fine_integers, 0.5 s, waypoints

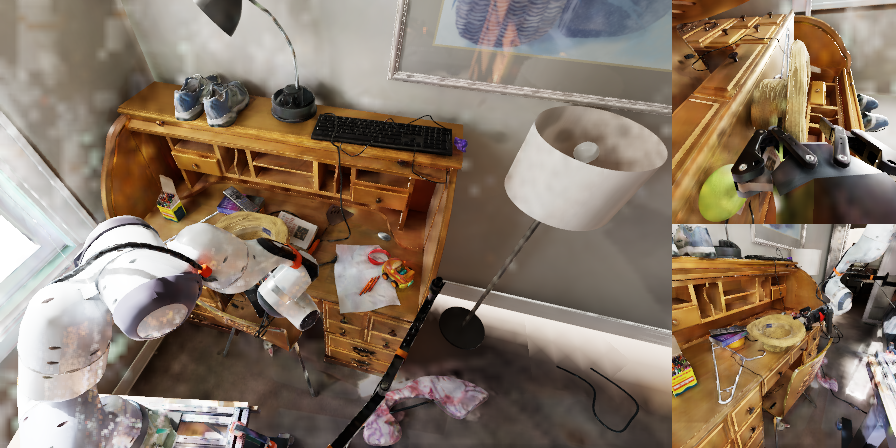R 518 -205 123, 74 62 -28, 18 21 96, 65. Camera -104 -503 1028, 66 3 -75, 5 -100 0
51772,-20538,12341,8636,19740,14535,6520

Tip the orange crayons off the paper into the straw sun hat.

44999,-26851,11826,9333,20858,14033,8401
